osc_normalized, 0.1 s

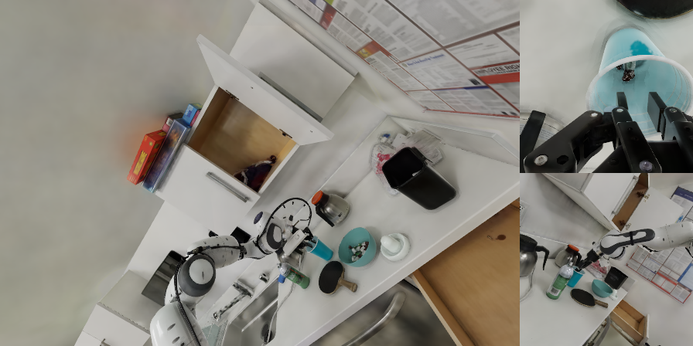R 688 212 113, 24 14 -96, -55 84 -1, 26. Camera 106 -659 637, 66 74 -9, 38 -43 -82

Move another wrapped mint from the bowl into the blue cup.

[-0.025, -0.070, 0.038, -0.013, 0.026, 0.061, 0.43]
